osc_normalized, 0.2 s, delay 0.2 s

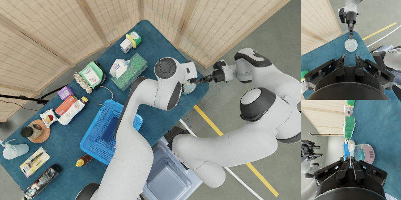R 270 -562 99, 40 89 -20, -8 -19 -98, 3. L 329 -432 264, -13 -32 -94, -92 40 0, 35. Camera 288 -201 1016, 8 -6 -99, -62 -79 0

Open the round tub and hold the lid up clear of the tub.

[0.004, 0.016, 0.113, 0.033, 0.125, -0.042, 1.00, -0.015, -0.011, 0.013, 0.009, -0.001, 0.000, 0.18]
